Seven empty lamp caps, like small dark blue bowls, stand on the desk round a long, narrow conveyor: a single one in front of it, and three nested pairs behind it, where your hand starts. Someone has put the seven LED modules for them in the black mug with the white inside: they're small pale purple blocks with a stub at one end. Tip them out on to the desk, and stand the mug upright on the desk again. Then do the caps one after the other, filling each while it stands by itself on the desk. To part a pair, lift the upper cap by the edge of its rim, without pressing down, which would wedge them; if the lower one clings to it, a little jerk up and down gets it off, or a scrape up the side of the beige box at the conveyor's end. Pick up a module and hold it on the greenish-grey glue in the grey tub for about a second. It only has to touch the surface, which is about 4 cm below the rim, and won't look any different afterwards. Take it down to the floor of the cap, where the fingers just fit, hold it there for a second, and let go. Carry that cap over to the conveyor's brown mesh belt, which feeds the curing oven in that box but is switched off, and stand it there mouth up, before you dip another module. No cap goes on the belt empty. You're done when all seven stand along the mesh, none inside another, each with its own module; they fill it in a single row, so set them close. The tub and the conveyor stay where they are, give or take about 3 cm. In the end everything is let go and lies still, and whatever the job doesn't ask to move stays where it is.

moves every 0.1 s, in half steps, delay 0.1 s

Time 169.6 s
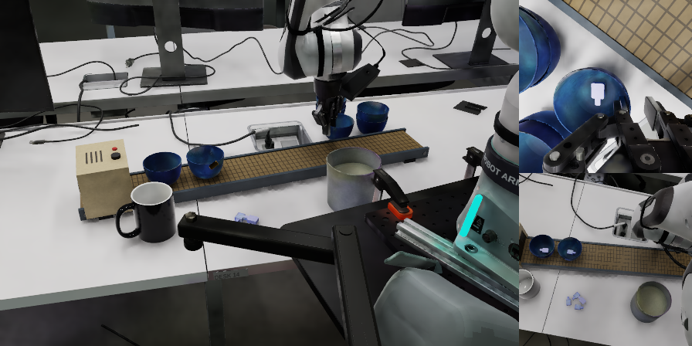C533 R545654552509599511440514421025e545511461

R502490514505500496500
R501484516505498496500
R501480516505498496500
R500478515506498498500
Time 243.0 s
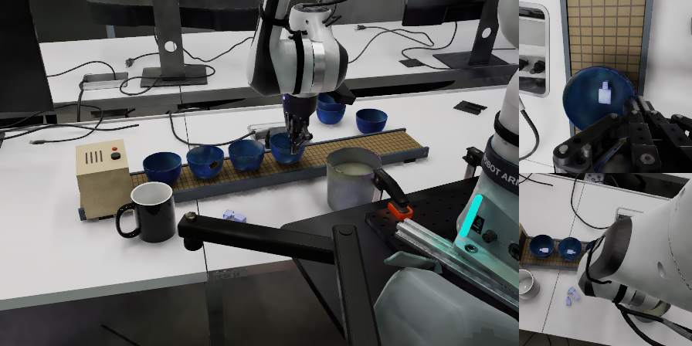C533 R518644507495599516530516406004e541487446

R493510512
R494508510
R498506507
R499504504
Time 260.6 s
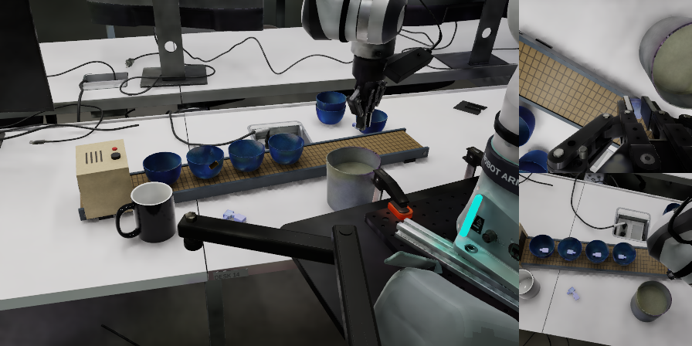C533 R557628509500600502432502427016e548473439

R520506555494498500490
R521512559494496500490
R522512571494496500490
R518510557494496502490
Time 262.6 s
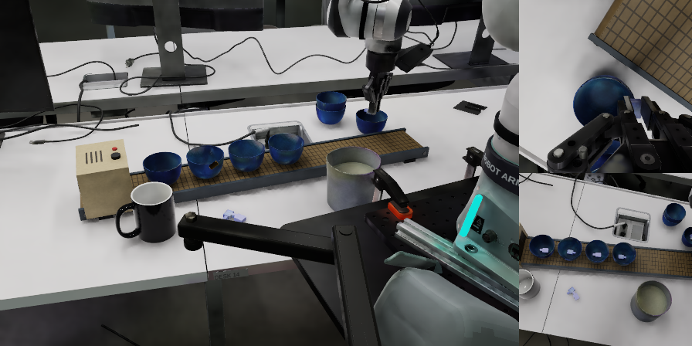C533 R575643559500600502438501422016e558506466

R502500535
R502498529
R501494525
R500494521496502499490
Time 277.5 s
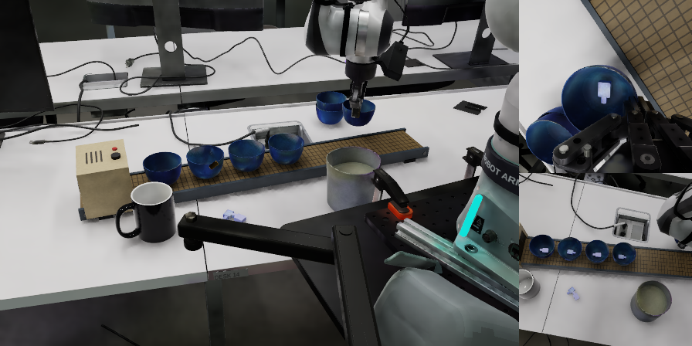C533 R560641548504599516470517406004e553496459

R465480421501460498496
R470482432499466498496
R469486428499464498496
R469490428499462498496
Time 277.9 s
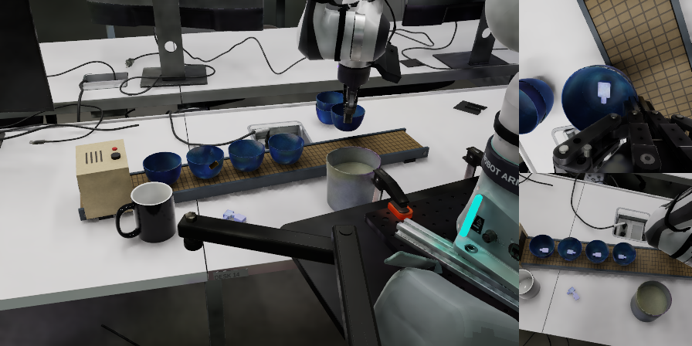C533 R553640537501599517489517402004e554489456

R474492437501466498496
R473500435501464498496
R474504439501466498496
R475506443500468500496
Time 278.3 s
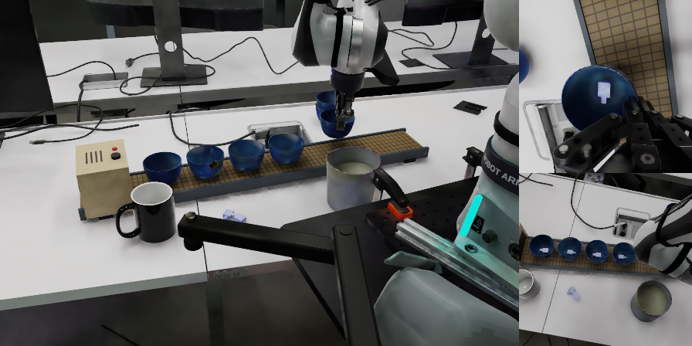C533 R546639526498599517507517402004e555485454

R487504460500476500496
R492506471500480500496
R496508480502482499496
R497512482502484499496
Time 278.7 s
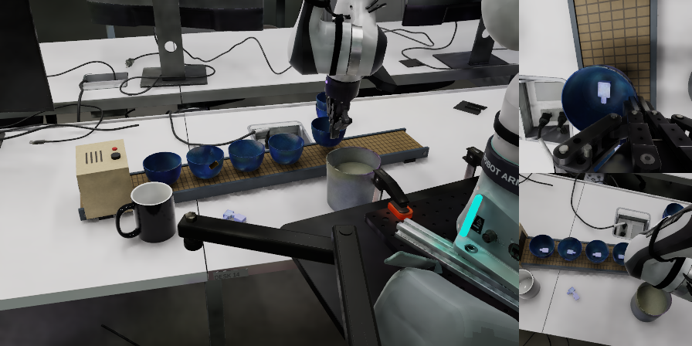C533 R542641519496599516521517404004e557484454

R498514484502488499496
R500518492499490498496
R503520497499494498496
R505524503502496499496
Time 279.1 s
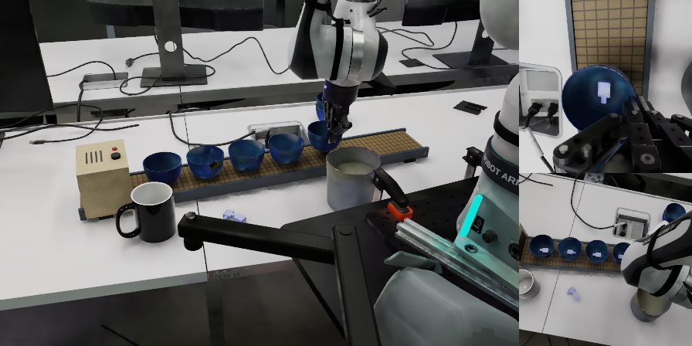C533 R541642516495599516527517405004e558484454

R505530505502496499496
R508534506
R508532508
R509528510
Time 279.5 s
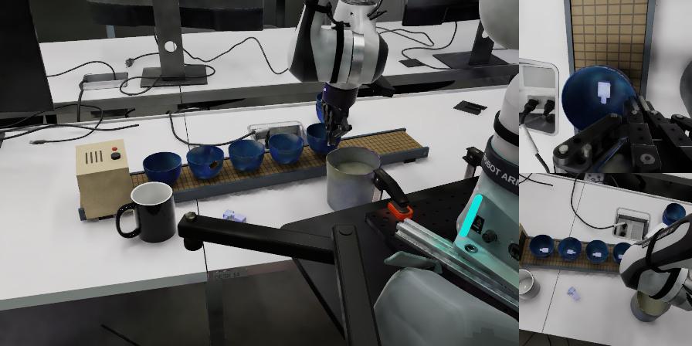C533 R540643514494599516530517406004e558484455

R506522513
R506520515
R506518515
R506518515
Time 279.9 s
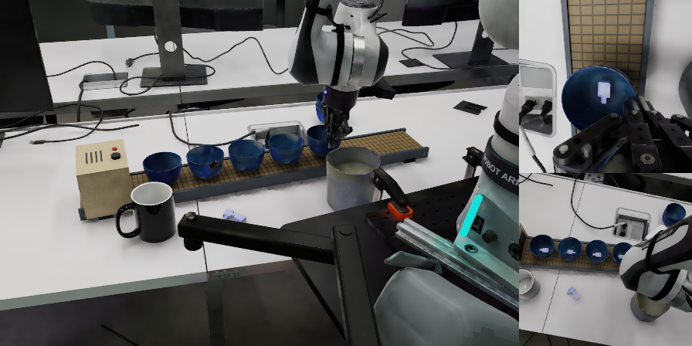C533 R540644514494599516530517406004e558485456

R504518513
R501516512
R499510511
R498506507
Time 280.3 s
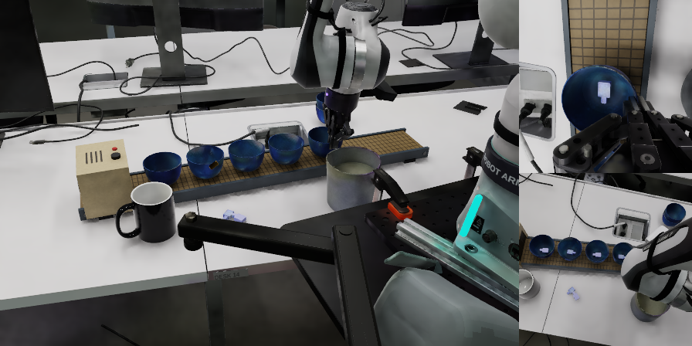C533 R541646515495598516531517406004e559487457

R497500503
hold
R499496498
R499496498
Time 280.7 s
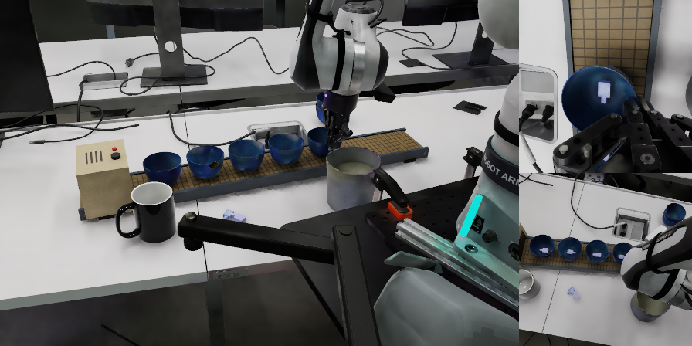C533 R541646516495598517530518406004e559488458

R501496498
R501496498
R501496498
R501496498
R501496498
R501496498
R501496498499498498521
R501496498499498498521
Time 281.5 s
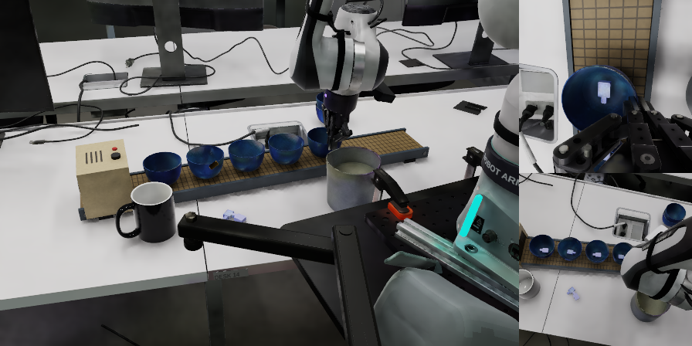C533 R541646516495598517529518406004e558488458

R501496498499498498520
R499496496498500501510
R499496496
R501498496
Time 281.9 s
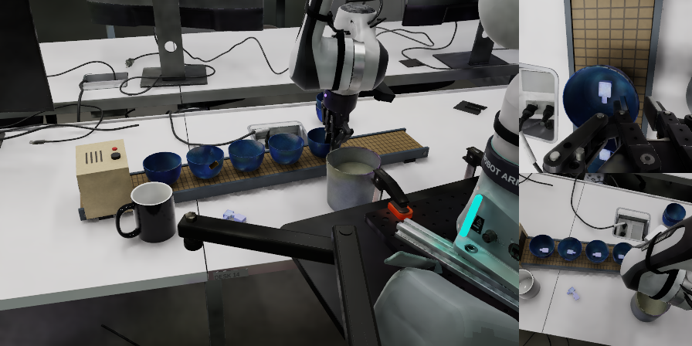C533 R541646516495598517530518406025e558488457

R501498496
R500500494
R503500495
R503500495
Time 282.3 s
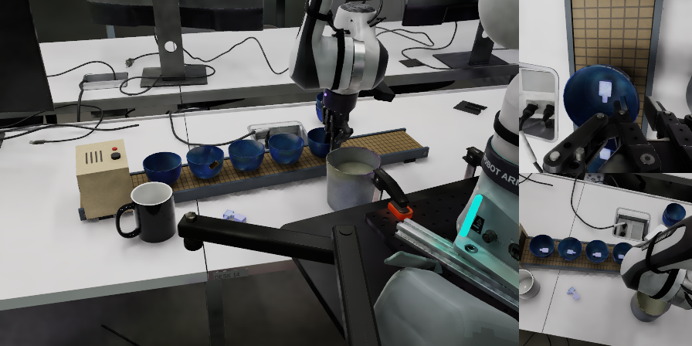C533 R541646516495598517530517406025e558488457

hold
hold
R503474497
R503450495
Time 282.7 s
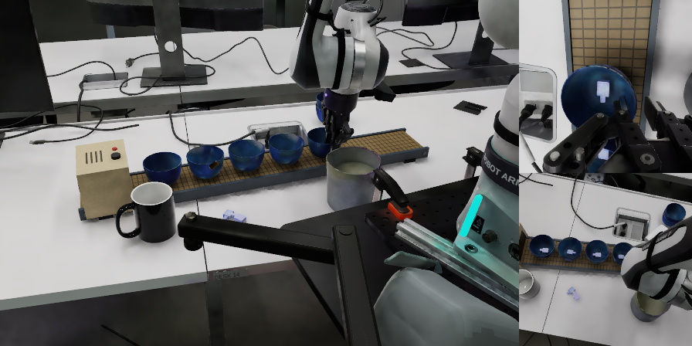C533 R541646516495599516530517406025e558487457

R504444505
R505446517
R511458545502500499500
R515468567
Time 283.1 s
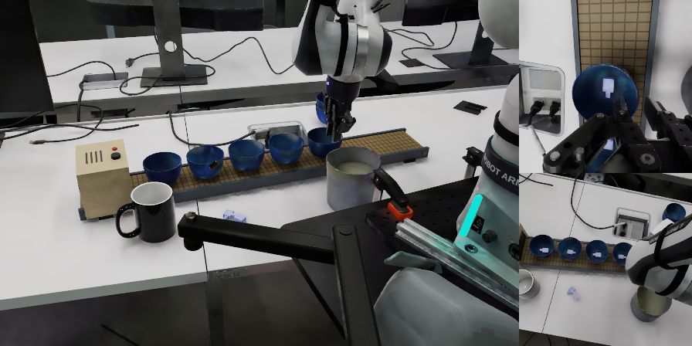C533 R542640517494599516529517406025e560482454

R513482569
R510490587504496499500
R508498595
R507502606504496501500
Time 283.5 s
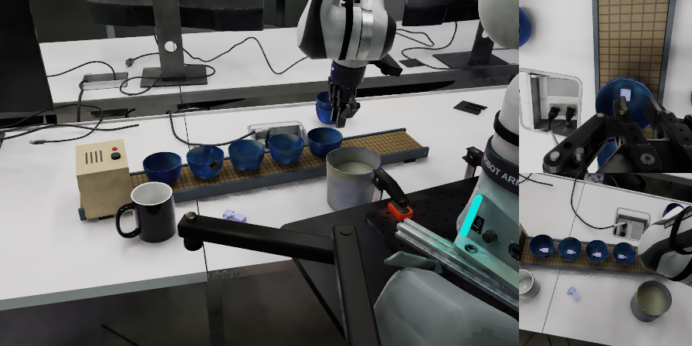C533 R545634526494598516528517406025e562480453

R511512613
R513520619
R515526620504496499500
R514532623506494498500
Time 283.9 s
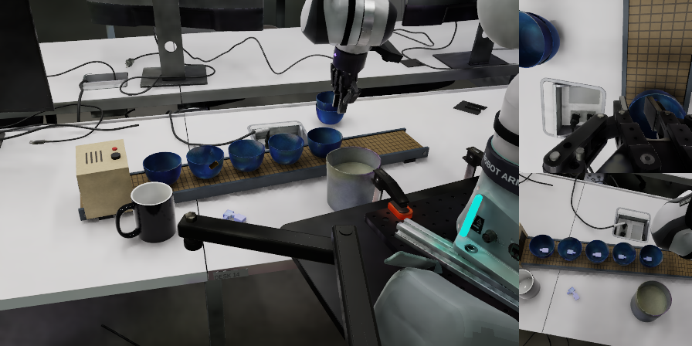C533 R548631539494598517527518406025e563482456

R512534621506494498500
R510536622506494498500
R509538618504494499500
R506538610504494501500
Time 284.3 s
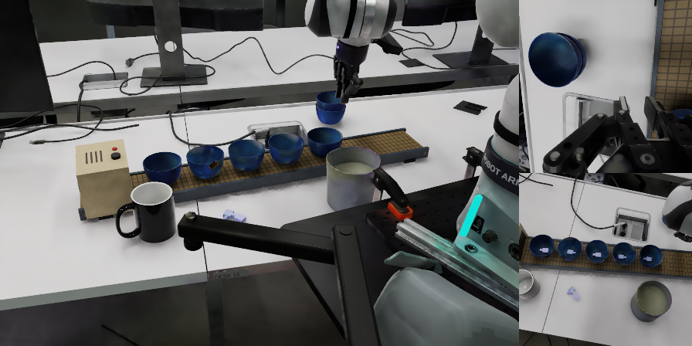C533 R551631553494598519527520406025e565488460

R503540599504494501500
R502538587504492499500
R498538573504492499500
R494534558504492499500
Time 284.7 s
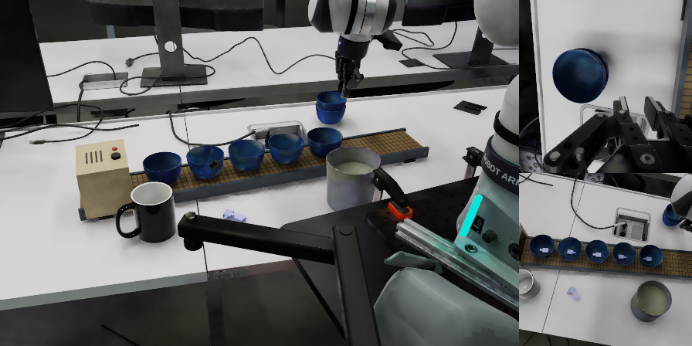C533 R554632564494598519527520406025e566495464

R491534550504494499500
R492534544504494499500
R493534541504494499500
R494534539502494499500
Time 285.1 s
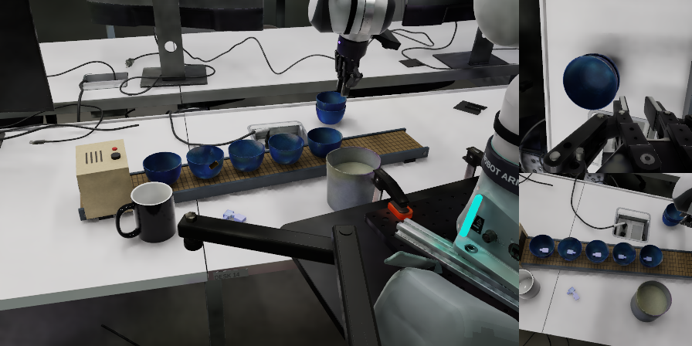C533 R554633569494598520527521406025e567499466

R496534538502494499500
R496534538502494499500
R495532535504494499500
R492530529504494499500
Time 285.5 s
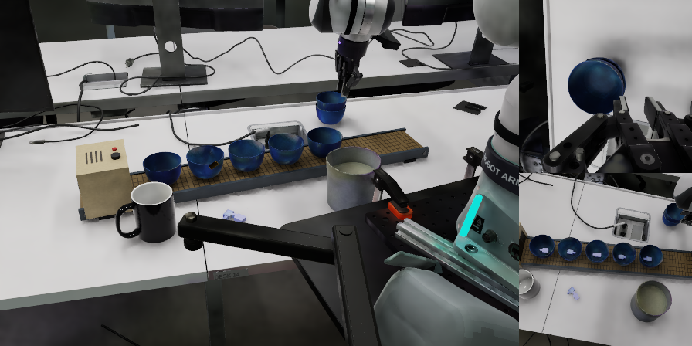C533 R555634571494598520527521406025e567501467

R490528524504494499500
R489526520502494499500
R491526519502494499500
R490526517502494499500
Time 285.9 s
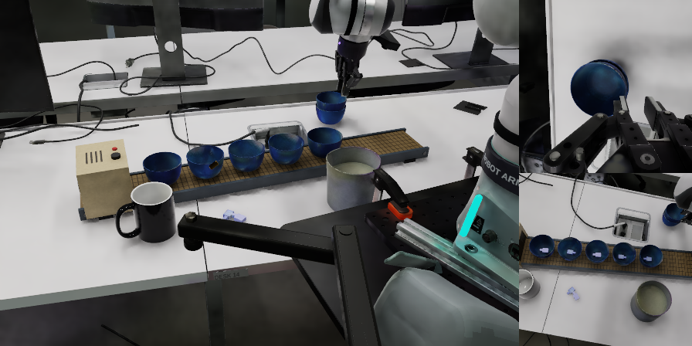C533 R555635573493598520527521406025e567503467

R492522517502494499500
R494516514
R493506512
R496498507
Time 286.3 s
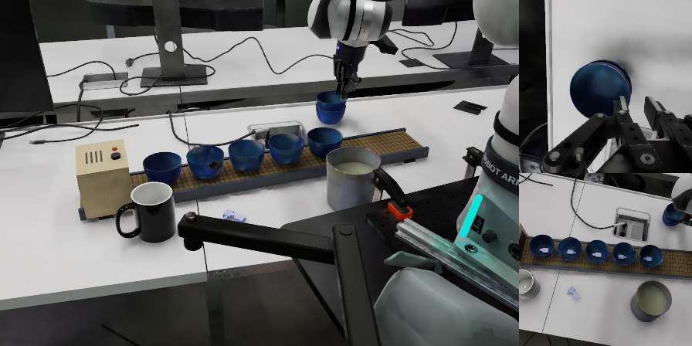C533 R554639574494598520529521407025e567507469

R497494503
R498494499
R499496496
R500498494
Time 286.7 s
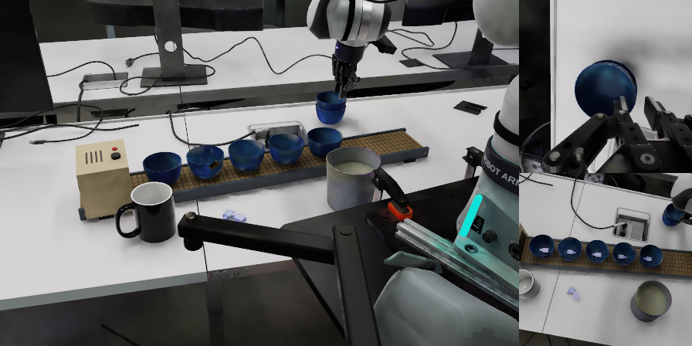C533 R553639576493598521530522407025e567508469

R500498494
R500498494
R500498494
R500498494
R500498494
R500498494
R499512498
R500522500
R499532502
R500536506
R499536511
R497532518
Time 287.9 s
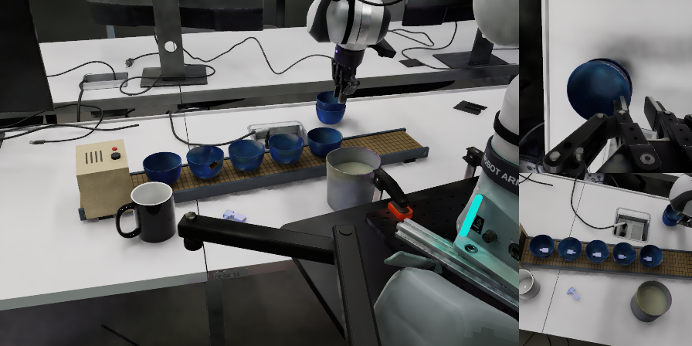C533 R553641574493598519530520407025e567509469

R496530522
R497530526
R497530526
R497524526
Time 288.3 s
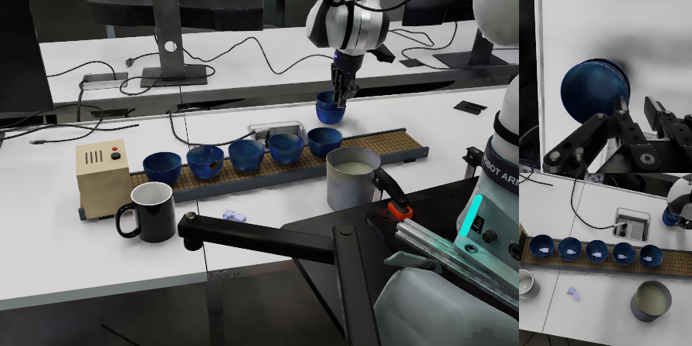C533 R553644574493598519530520407025e567511470

R498518523
R498514521
R497510519
R497510519
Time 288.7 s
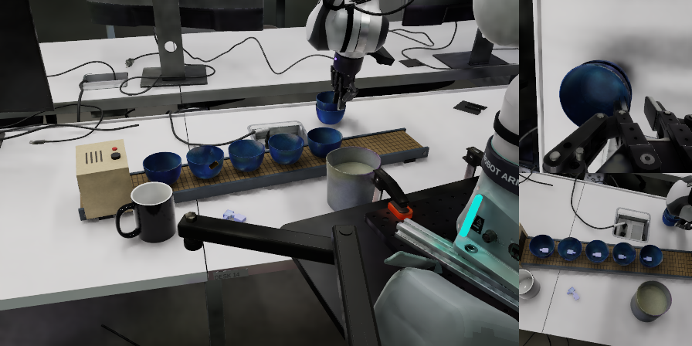C533 R553646574493598519530520407025e567513470

R497510519
R499510517
R499508513
R500504506
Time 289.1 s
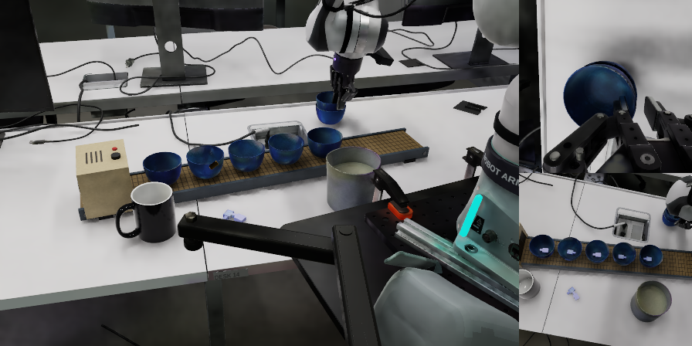C533 R553647576493598520530521407025e567515470

R499500504
hold
hold
hold
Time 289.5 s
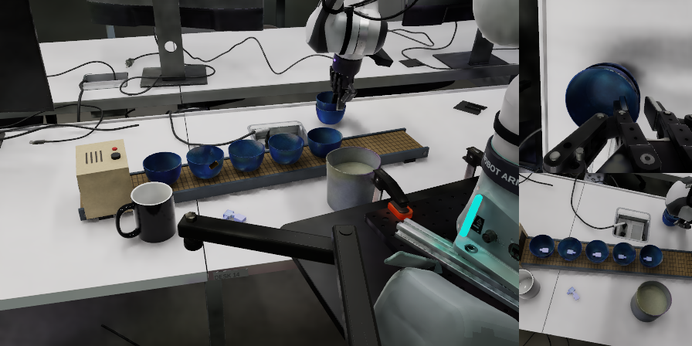C533 R553647577493598521530522407025e567516471

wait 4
R501500496
R501500496
R501500496500500500474
R501500496500500500474
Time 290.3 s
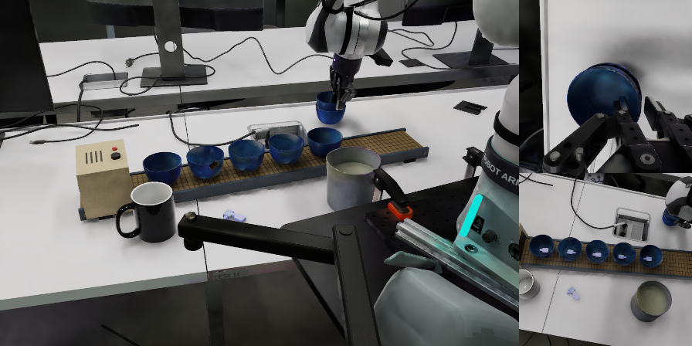C533 R553647577493598521530522407023e567516471

R501500496500500500477
R501500496500500500488
R501500496
R501498496
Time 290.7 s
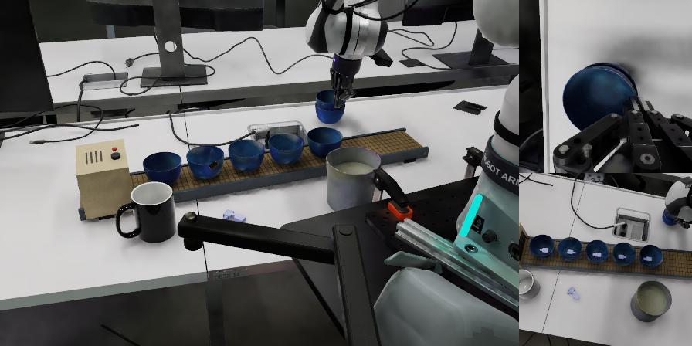C533 R553647577493597521530522407003e567516471

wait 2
R499496498
R499496498
R499496498
R499452498
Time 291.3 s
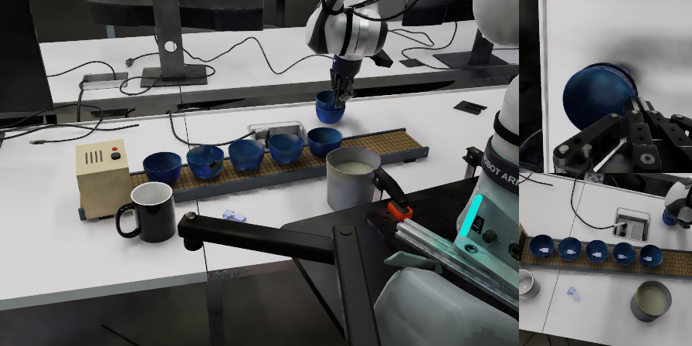C533 R553648577493597521529522407003e567516470

R499408498
R499414498
R502434493
R504468484
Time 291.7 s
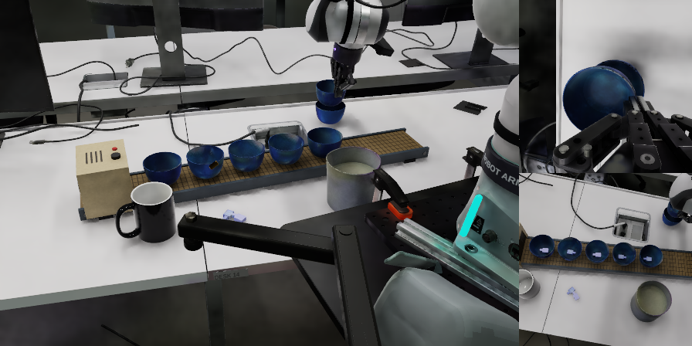C533 R552640579493597523529524407003e567511470

R505494482495500497496
R504506484495498497496
R502506491
R501502496
